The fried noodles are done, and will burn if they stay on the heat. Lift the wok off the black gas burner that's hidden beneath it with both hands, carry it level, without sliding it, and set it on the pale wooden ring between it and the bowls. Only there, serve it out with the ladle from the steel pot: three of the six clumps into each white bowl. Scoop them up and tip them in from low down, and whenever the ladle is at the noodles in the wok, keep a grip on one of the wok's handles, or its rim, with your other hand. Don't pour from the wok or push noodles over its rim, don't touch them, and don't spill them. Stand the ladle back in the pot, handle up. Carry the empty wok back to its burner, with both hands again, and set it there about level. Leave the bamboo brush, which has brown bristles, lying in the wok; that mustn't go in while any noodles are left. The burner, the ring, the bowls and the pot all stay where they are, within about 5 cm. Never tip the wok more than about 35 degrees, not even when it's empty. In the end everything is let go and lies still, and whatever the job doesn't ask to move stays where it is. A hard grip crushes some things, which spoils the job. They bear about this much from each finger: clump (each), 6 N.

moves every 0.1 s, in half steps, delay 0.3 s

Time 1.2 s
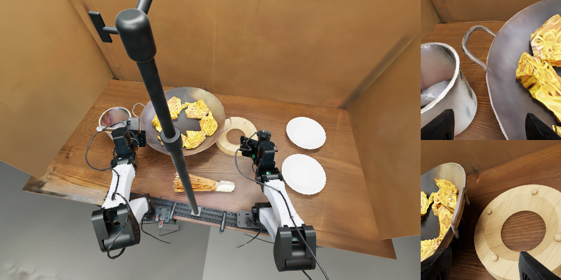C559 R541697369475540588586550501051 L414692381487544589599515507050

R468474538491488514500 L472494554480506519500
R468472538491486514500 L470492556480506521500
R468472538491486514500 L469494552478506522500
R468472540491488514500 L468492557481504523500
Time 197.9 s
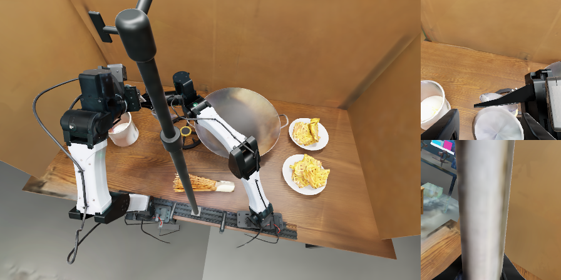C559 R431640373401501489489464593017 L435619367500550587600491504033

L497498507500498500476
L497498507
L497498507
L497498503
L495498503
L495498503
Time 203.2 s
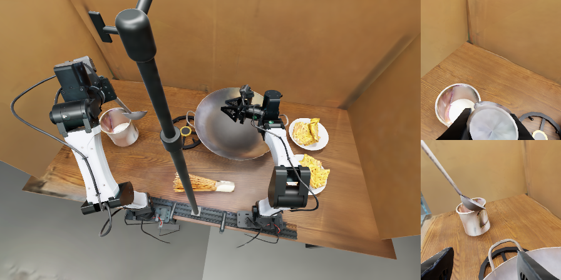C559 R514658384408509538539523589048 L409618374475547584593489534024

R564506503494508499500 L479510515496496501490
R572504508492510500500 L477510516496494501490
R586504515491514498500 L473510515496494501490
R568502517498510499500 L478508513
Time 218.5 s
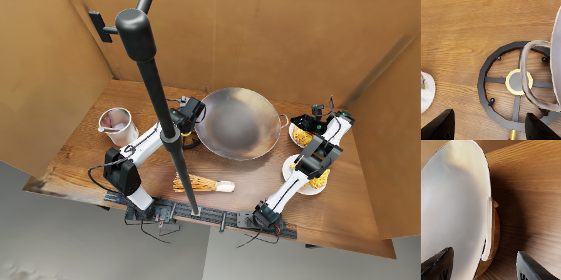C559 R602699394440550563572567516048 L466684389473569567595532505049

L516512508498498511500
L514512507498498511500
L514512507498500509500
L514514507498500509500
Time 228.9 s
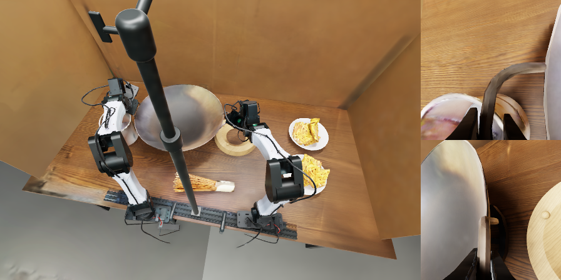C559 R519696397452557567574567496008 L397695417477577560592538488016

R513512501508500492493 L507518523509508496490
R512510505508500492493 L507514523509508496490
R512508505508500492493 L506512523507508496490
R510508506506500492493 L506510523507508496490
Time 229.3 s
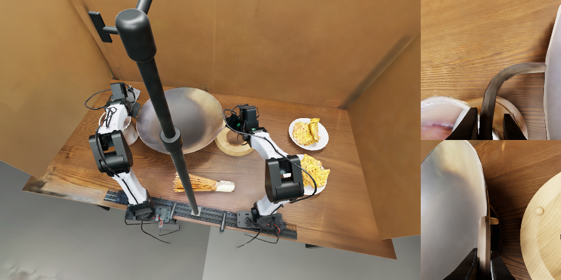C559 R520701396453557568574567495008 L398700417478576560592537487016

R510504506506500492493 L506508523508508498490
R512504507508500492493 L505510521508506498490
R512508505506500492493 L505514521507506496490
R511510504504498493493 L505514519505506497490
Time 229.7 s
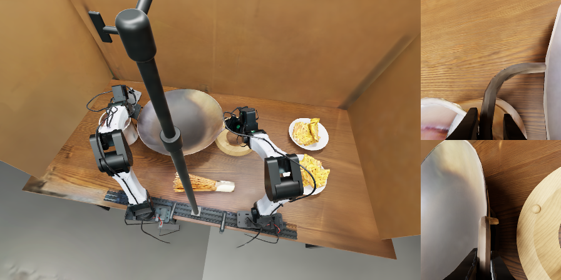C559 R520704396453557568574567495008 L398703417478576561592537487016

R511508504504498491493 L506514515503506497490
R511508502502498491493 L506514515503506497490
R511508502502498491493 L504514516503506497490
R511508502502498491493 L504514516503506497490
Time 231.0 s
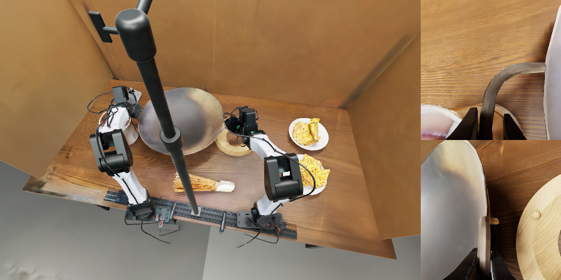C559 R520703397454555570575566497008 L398704418479574563592537488016

R506510499 L502510508
R506510499 L502508508
R506510499 L502508508
R505510497 L502508508
R505508497 L502508508
R505510497 L502508508
R506508499 L502508508
R505510497 L501508506
R506508499 L501508506
R502504500 L501504504
R498498500 L500500500
R498498500499498496527 L500500500500506500518
R500498500501498496527 L500500502500506500518
R496496501498502500518 L500500500500502500515
R483494498493504512500 L501502498499492494500
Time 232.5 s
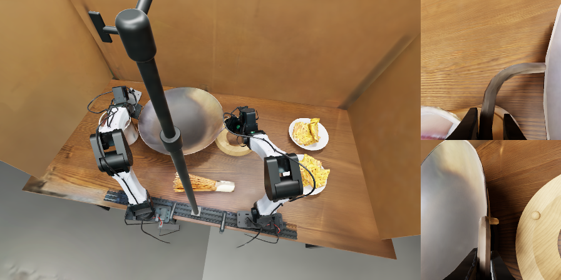C559 R520704397455555570576565498012 L398704419480574564592537487017

R479492497492504516500 L499502496500486490500
R476492495490504519500 L497502497502484489500
R484492492490506519500 L499500496502484489500
R491492490490506519500 L501498496500486490500
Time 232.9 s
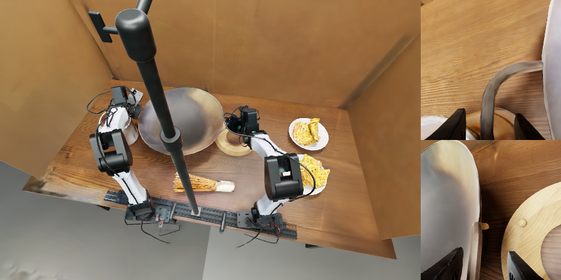C559 R523704398458556572582558503033 L399703419482573565589541479033

R497474480492506516500 L506478482500488490500
R503456469493504516500 L508452471503490493500
R509422459498504517500 L517412457505494497500
R516398455502504516500 L524376447508498500500
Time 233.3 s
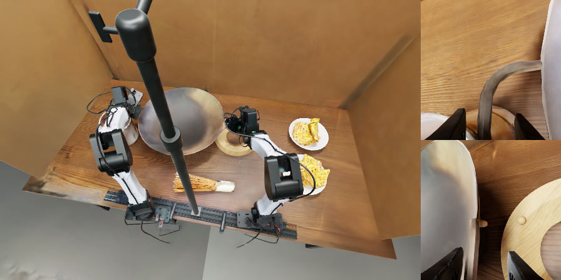C559 R523705397458557570581558500033 L399704418482575564590538480033

R514380464506504515500 L539348446514506505500
R507370478508502515500 L552338451514514509500
R498394492510502514500 L544366477518512508540
R496418499510502514500 L553400479519516510540
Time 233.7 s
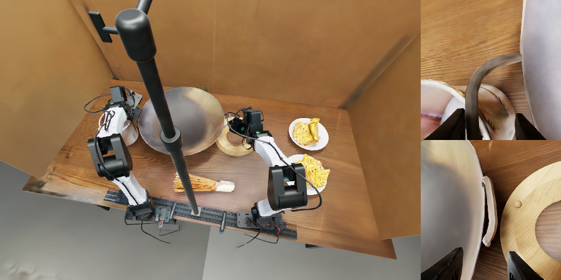C559 R526699390459561567581559496034 L401700409483581557592534479034

R493442497503502514500 L560434465511520510537
R493446496501502514500 L569450451506522509518
R494448499505502513500 L571462444504522509509
R494456499505502513500 L568476441504522509500
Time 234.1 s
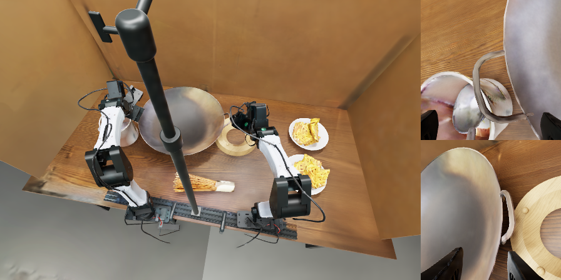C559 R527688389458559569580559498034 L407686403485579559589537472078

R495464497503502512500 L572486438502524510500
R493464497503504514500 L553484453504518509500
R493464497503504514500 L553484455504518509500
R493464497503504514500 L555488448502518510500
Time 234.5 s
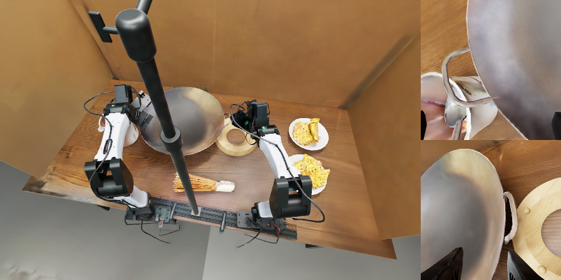C559 R527686389458559569580560498034 L418686394489581558582540460091

R495466497503504512500 L566492439502522510500
R495474497502502510500 L551484453506516507500
R498488499499502506500 L549484454506514507500
L554490448502516508500
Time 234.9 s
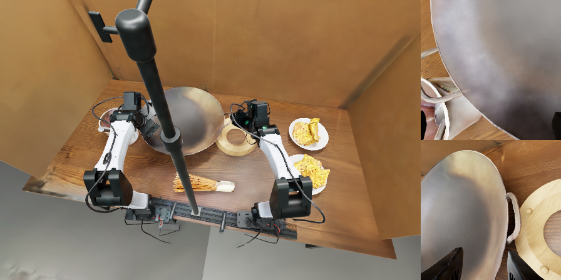C559 R527684388457558569579561499034 L427688385492583556575542448091

L564496440500520508500
L547490456505514505500
R502504500 L545490456505514505500
L550494449503514505500
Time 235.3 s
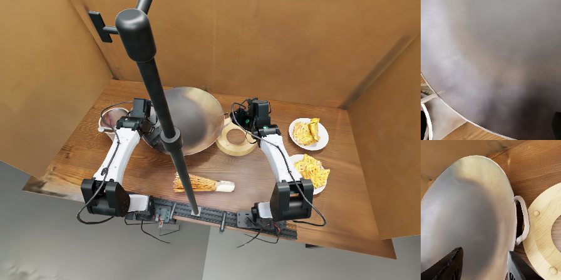C559 R526681388455555570577564498034 L436690377495584553566543438091

L562498440501518506500
L545492456505510503500
L543492457505508503500
L548496450503510503500
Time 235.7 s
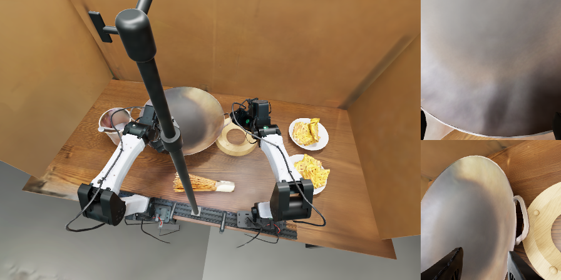C559 R526681388455556570577564498034 L445692369497586551555544429091

L558500441501514504500
L541494457504508499500
L542494459504506499500
L546496452504508499500
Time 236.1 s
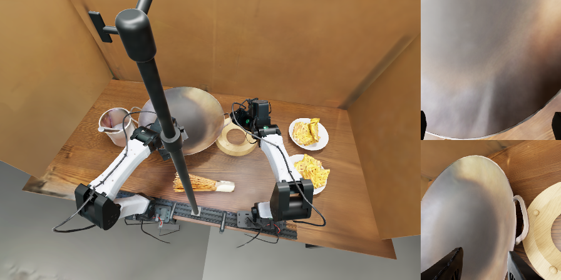C559 R526681388455556570577564498034 L454695360498588547543543421091

L558502443502512501500
L541498457504506499500
L542500459502504500500
L549506454500508502500
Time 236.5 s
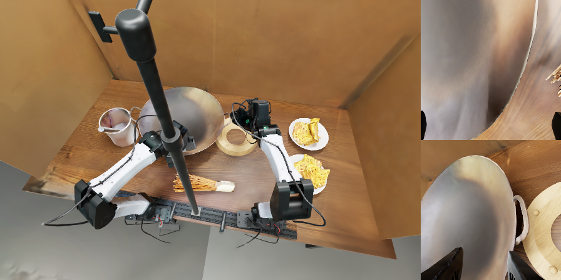C559 R526681388456556570577564498034 L463697352500589545532542415091

L561510446497512503500
L547502462
L547498462501504498500
L556494458501508498500
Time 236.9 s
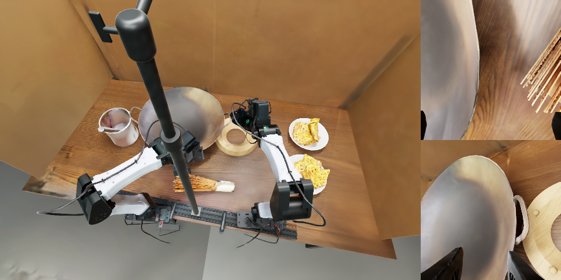C559 R526681388456556570577564498034 L471700343500591542521541411091

L568496449500514498500
L556490466503506493500
L554500467503506493500
L557510462501506494500
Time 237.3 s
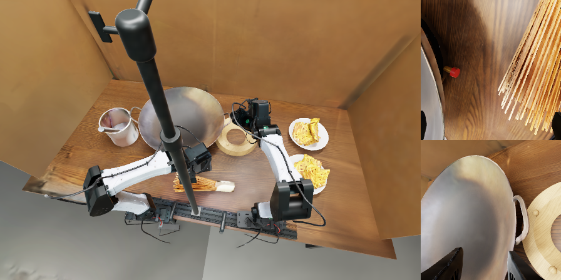C559 R526681388456556570577564498034 L478704335498593537509537408091

L564520456499510494500
L559528463500508492500
L548530470500504490500
L533532476498502492500
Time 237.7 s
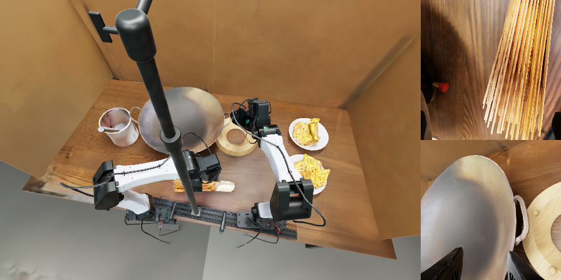C559 R526681388456556570577564498034 L485708328497594535499535406091

L523530476
L521524476497500497500
L518516479499498494500
L517514484498498492500
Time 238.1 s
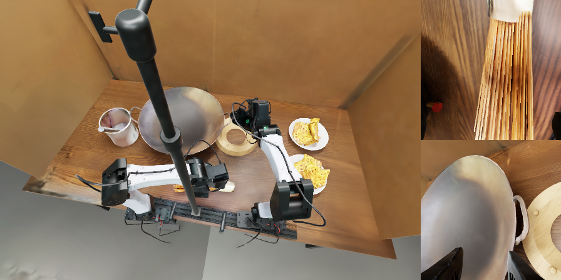C559 R526681388456556570577564498034 L491715324500594535493535406091

L515512484498498492500
L517512484498498492500
L516512482499498494500
L517510484499498494500
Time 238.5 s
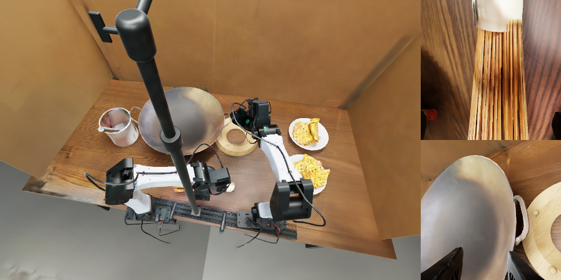C559 R526681388456556570577564498034 L493718322499594534491534406091

L515508484498498492500
L511504487498498492500
L510500489498496492500
L510496489498496492500
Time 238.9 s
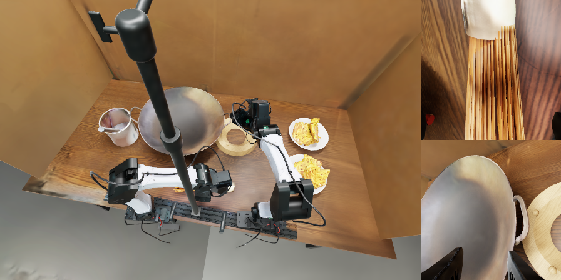C559 R526681388456556570577564498034 L494721321499594534490534406091

L512496489498496492500
L512496489498496492500
L512496491498496492500
L510496491500496492500
L507496494501498494500
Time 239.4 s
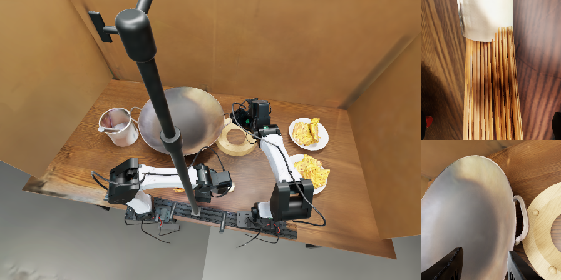C559 R526681388456556570577564498034 L494722321499594534490533406091

L503496497
L500496500
L500496500
L500496500
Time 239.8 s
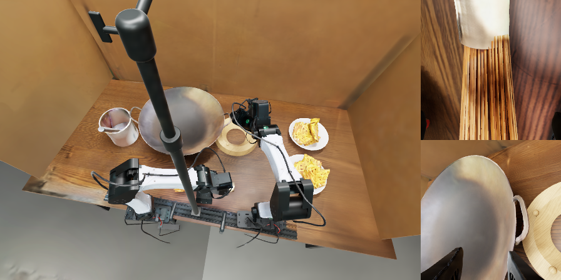C559 R526681388456556570577564498034 L495722320501594533492533406091

L500494500
L500494502
L500496502
hold
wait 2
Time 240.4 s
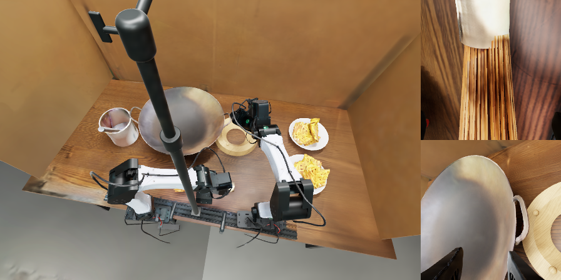C559 R526681388456556570577564498034 L495721320501594533492533406091

L498518509500500500495
L498538519500500500495
L492560529
L488576536498500509500
L484582535497500513500
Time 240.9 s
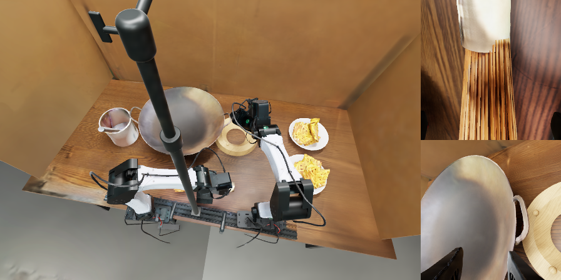C559 R526681388456556570577564498034 L496723320504594534493534406088

L480578529497502513500
L483562523496502511500
L484552518496502511500
L486534511496502509500
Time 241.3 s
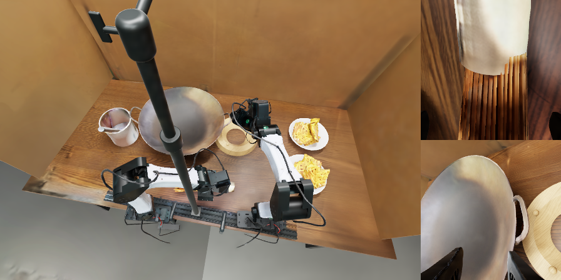C559 R526681388456556570577564498034 L497732325505594535495535406086

L487522505496502509500
L490512502497500507500
L492508500497500507500
L492508500497500507460
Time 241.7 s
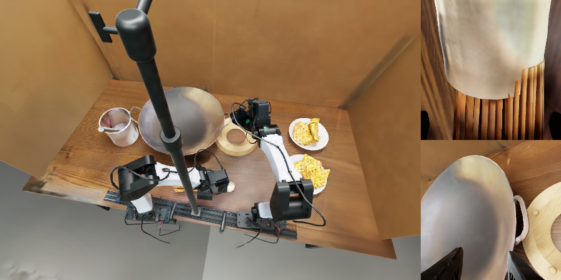C559 R526681388456556570577564498034 L496738327504594534493535406086

L492508502497500507460
L492508502497500505460
L493508504499500504460
L493508504499500504460
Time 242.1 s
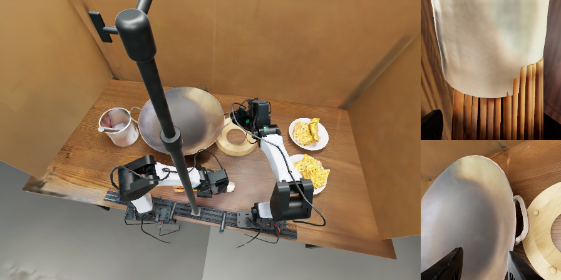C559 R526681388456556570577564498034 L496738327504594534493534406061

L493508504499500506460
L494494501
L494482501
L500446498
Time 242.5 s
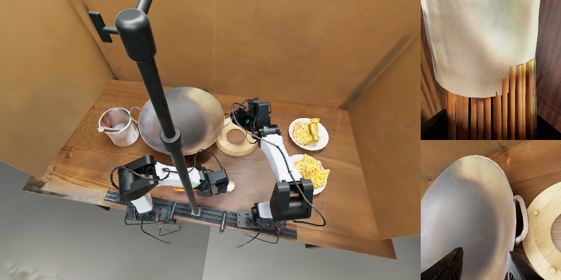C559 R526681388456556570577564498034 L496738327504594534492534406054

L509414494501504498490
L523378493504510491490
L539356491506516482490
L541346490506520482490
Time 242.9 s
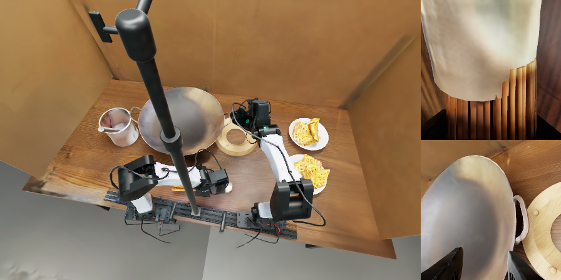C559 R526681388456556570577564498034 L492736326497595531490531405054

L535346490505522485490
L529352493505520486490
L528356495505518486490
L524384498505516486490
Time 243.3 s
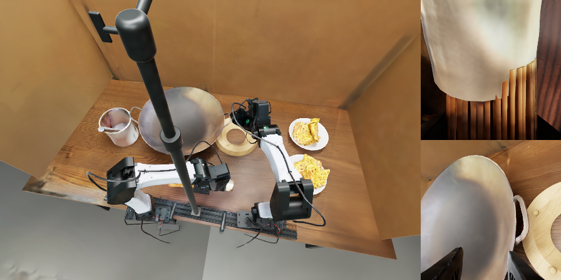C559 R526681388456556570577564498034 L493716324499595531485530406054

L520410499505512486490
L514444499504508491490
L512462497504506491490
L512472499504504491490
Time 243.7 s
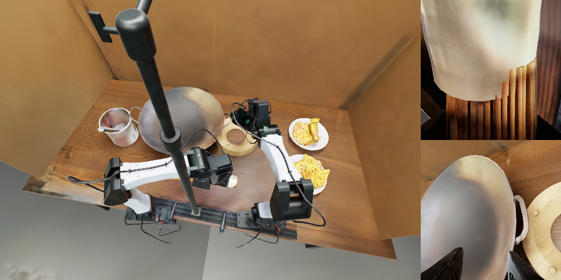C559 R526681388456556570577564498034 L495697323503595531478531407054

L510476498504504493490
L510476498504504493490
L510476500504504493490
L508478500504502493490
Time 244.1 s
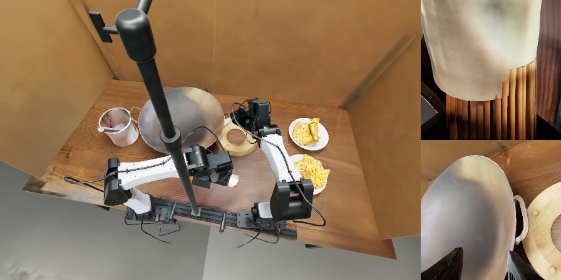C559 R526681388456556570577564498034 L495695323504595531477531408054

L502484501503502495490
L500490502
L500494502
hold
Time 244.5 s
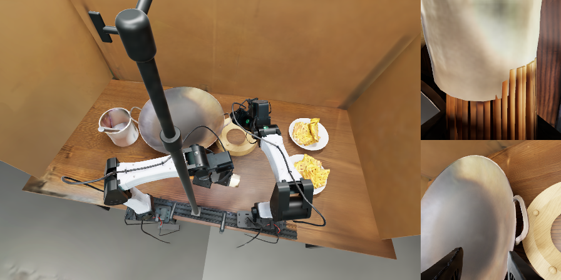C559 R526681388456556570577564498034 L496693323506595531477532408054

hold
hold
L494498518
L489500531
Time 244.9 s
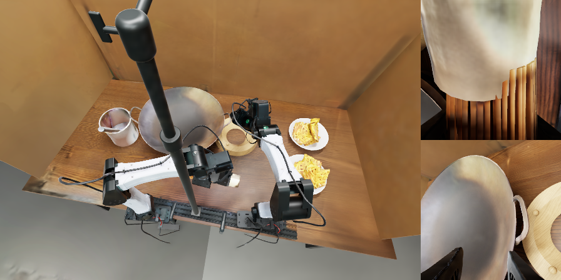C559 R526681388456556570577564498034 L496692323507595531476532408054

L480500556
L473502576500502500490
L473504576
L472510572497508503490
L473512570494510501490
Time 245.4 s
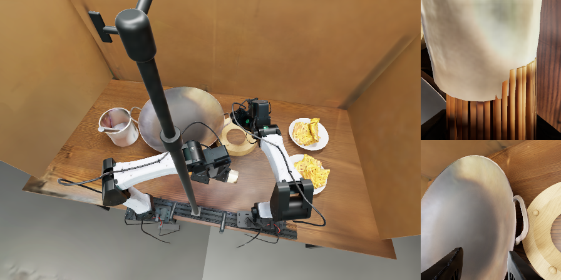C559 R526681388456556570577564498034 L494691328507594533477534409054

L473512576494510501490
L481512552494510501490
L486514553494512501490
L488514562494510499490
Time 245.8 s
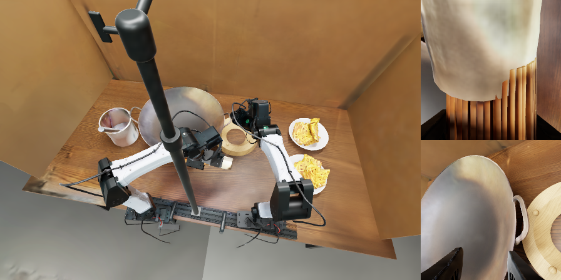C559 R526681388456556570577564498034 L489690342507594534478535409054

L482514580494508499490
L490516560494508501490
L491520560492510500490
L489518566494510499490
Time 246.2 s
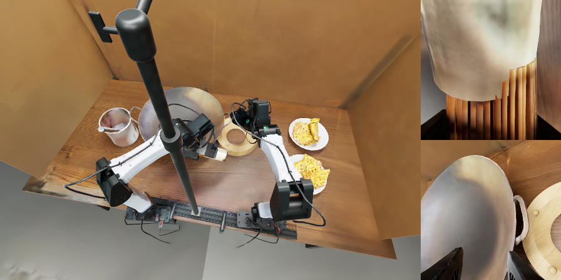C559 R526681388456556570577564498034 L484689352508593535476535410054

L483518584493508497490
L490520560494508499490
L492526562493508497490
L489530566493508497490
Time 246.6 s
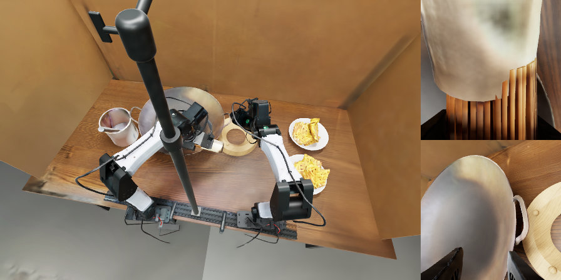C559 R526681388456556570577564498034 L480690363507594534474535410054

L483534584493506496490
L488532560493506497490
L489536558493506497490
L490540564495506495490
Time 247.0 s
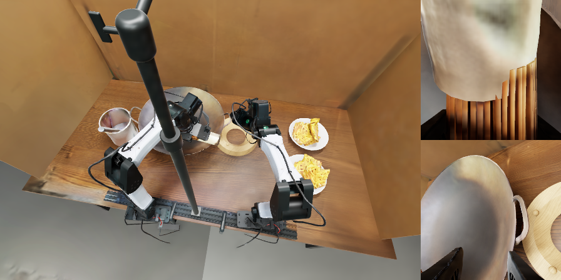C559 R526681388456556570577564498034 L477691373507594534472535410054

L484546580495506495490
L485544559493504496490
L487544557493506496490
L487542567494506493490
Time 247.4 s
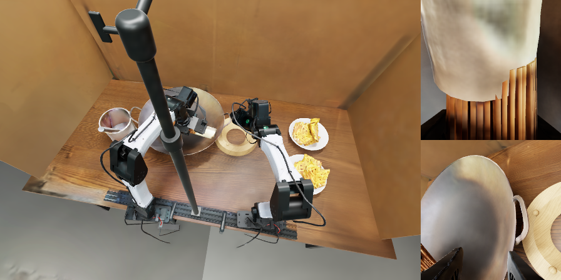C559 R526681388456556570577564498034 L473694384507594534471535411054

L482546582496506493490
L485546559495504495490
L487552550493504496490
L493554547494504493490
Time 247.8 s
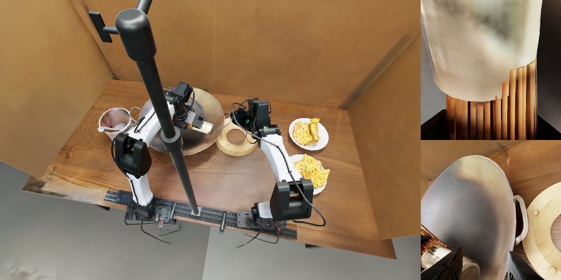C559 R526681388456556570577564498034 L470698394507594534470534411054

L490556554496504493490
L490550535494502493490
L497548521494502493490
L501546514494502493490
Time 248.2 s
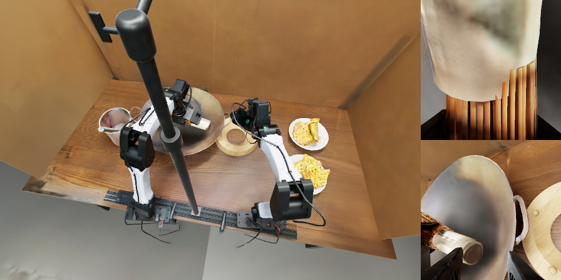C559 R526681388456556570577564498034 L467704402507594533468534411054

L500554510494502493490
L499564502491500496490
L495568497487500497490
L494562493487500497490
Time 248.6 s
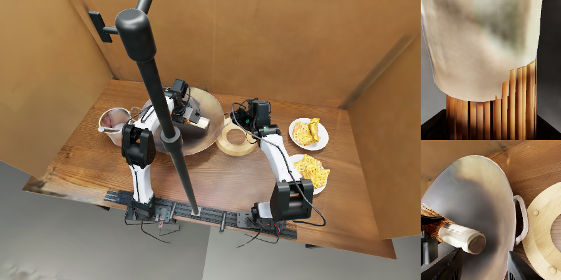C559 R526681388456556570577564498034 L467706406508593535468536413054

L495560495487500497490
L495560495489500496490
L495562495488498495490
L494560493486498495490
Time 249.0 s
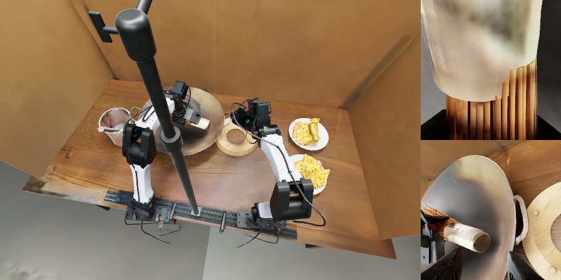C559 R526681388456556570577564498034 L467710407508593536467536413054

L494554491487498497490
L494548493489498496490
L494546493488498495490
L494544493488498495490
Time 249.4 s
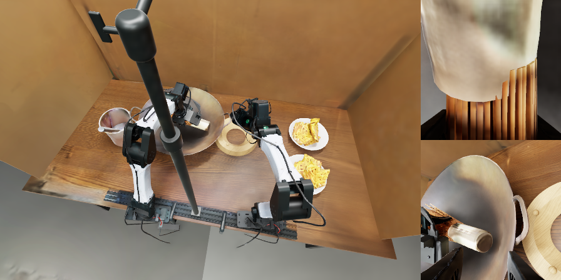C559 R526681388456556570577564498034 L467712407508593535467536413054

L495542495488498495490
L494536493489498496490
L499524496493500497490
L501508498
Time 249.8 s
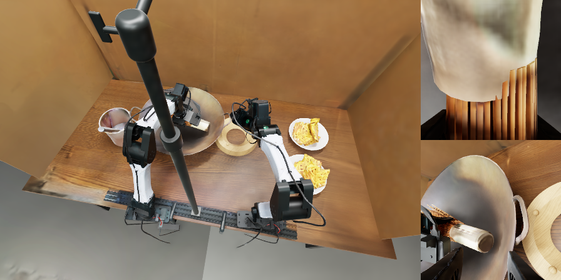C559 R526681388456556570577564498034 L467714407509594534468535412054

hold
hold
hold
L498500500500500500526
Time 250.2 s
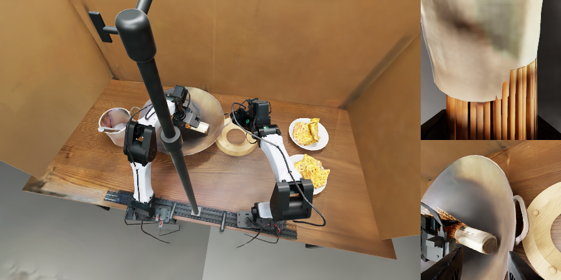C559 R526681388456556570577564498034 L466718406510595530468532411054

L498500500500500500526
L500500500500500500522
hold
hold
